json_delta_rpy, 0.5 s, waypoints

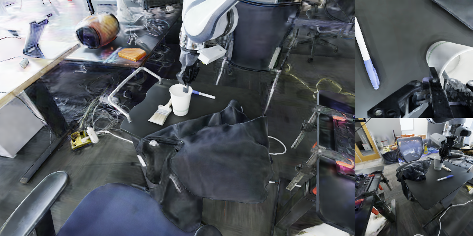R 683 4 91, 3 15 -99, 18 97 16, 7. Camera 425 591 547, 33 -64 -69, -90 -44 -2

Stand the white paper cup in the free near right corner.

{"arm": {"position": {"x": -2.7, "y": -2.5, "z": 45.8}}}
